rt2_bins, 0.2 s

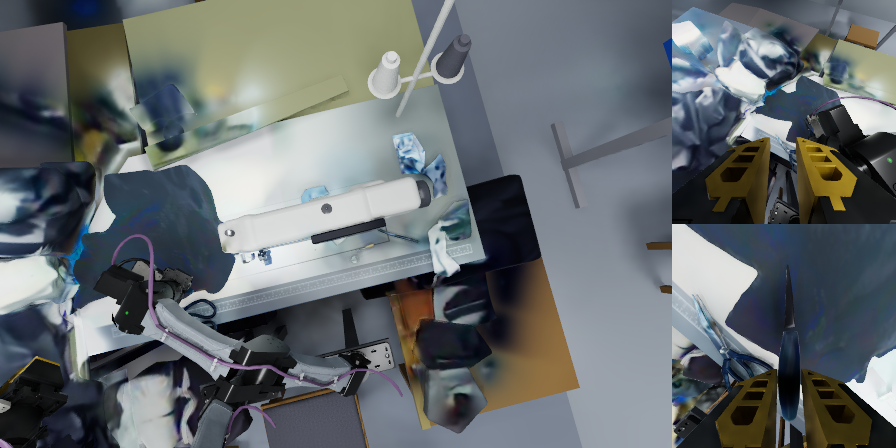R 318 226 89, 10 15 -98, 73 -68 -3, 19. L 240 333 401, 64 30 -70, 43 -90 0, 22. Camera 309 -182 952, 8 -2 -100, -24 -97 0

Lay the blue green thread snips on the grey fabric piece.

0 132 143 119 131 123 119 255 128 128 128 128 128 128 195
